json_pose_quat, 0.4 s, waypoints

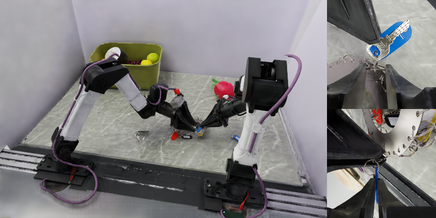R 233 -183 91, 4 78 -63, -22 -61 -76, 4. L 237 -148 72, -32 -94 -9, -93 33 -16, 23. Camera -452 -143 705, 77 14 -62, 17 -98 0
{"right": {"position": [0.233, -0.183, 0.091], "rotation": [0.429, -0.896, 0.108, 0.032], "gripper": 0.004}, "left": {"position": [0.237, -0.148, 0.072], "rotation": [0.514, 0.381, -0.633, 0.436], "gripper": 0.023}}

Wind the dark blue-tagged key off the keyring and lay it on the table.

{"right": {"position": [0.226, -0.182, 0.084], "rotation": [0.459, -0.886, -0.071, 0.001], "gripper": 0.000}, "left": {"rotation": [0.514, 0.382, -0.633, 0.436], "gripper": 0.012}}
